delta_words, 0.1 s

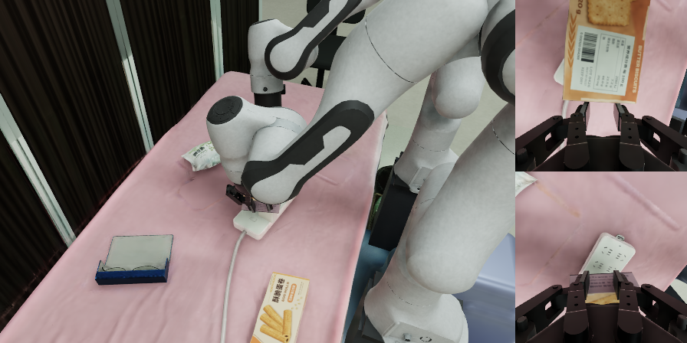R 38 673 813, 7 94 -33, 99 -11 -9, 32. L 7 677 582, 20 97 16, 98 -19 -8, 32. Camera 827, 0 69 72, 100 0 0

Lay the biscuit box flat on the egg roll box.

R left 16 near 63 tipnear 3 cw 3 tipleft 1 L left 14 up 7 near 22 cw 3 tipright 1
